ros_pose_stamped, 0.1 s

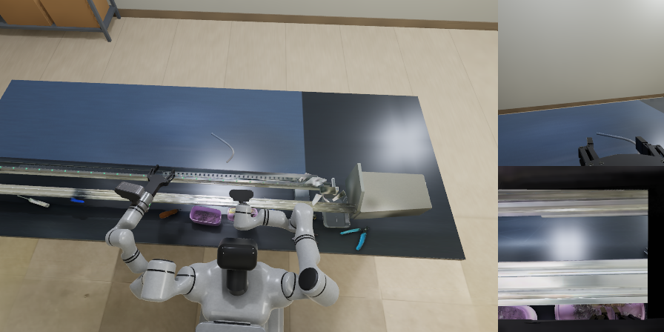R 326 1 27, 30 0 -95, -2 -100 -1, 9. L 427 337 269, 93 -23 -27, -24 -97 2, 66. Camera -95 -34 1325, 47 2 -88, 5 -100 0
right_pose: {position: {x: 0.3264, y: 0.0007, z: 0.0271}, orientation: {x: -0.989, y: 0.010, z: -0.151, w: 0.003}}
right_gripper: {position: 0.0093}
left_pose: {position: {x: 0.4270, y: 0.3375, z: 0.2688}, orientation: {x: 0.792, y: -0.091, z: 0.598, w: 0.079}}
left_gripper: {position: 0.0656}

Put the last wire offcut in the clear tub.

right_pose: {position: {x: 0.3206, y: -0.0044, z: 0.0270}, orientation: {x: -0.990, y: 0.010, z: -0.138, w: 0.002}}
